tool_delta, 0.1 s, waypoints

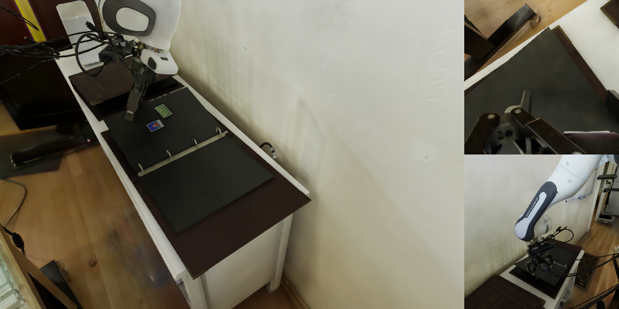R -305 506 714, -43 89 -16, -5 16 99, 80. Camera 570, -2 69 72, 100 3 0

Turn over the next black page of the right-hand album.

R505480479505498497499
